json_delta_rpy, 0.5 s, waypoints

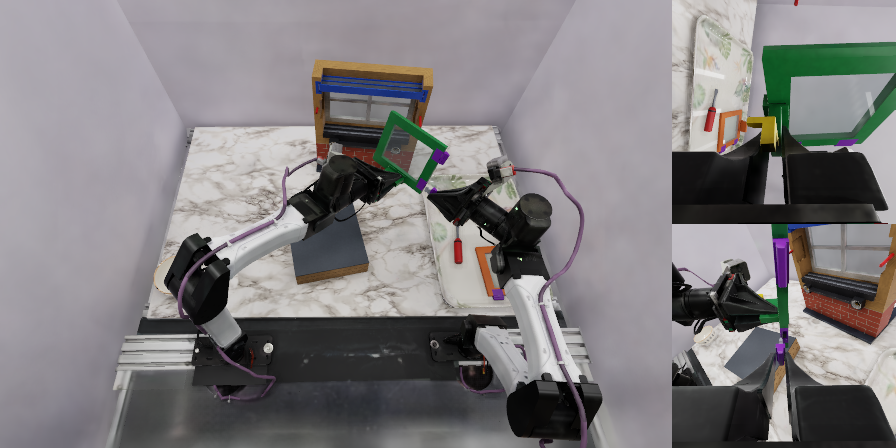R 277 -191 296, 73 69 0, 65 -69 -31, 9. L 337 -101 283, 67 -69 -26, 17 -20 96, 12. Camera -167 47 949, 50 -1 -87, -2 -100 0

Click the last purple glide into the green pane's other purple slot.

{"right": {"position": {"x": 3.6, "y": -1.6, "z": 2.5}, "rotation": {"roll": -0.4, "pitch": -1.3, "yaw": -1.2}, "grip": 0.00}, "left": {"position": {"x": 0.0, "y": 0.0, "z": 0.1}, "rotation": {"roll": -0.6, "pitch": 0.0, "yaw": -0.4}, "grip": 0.00}}
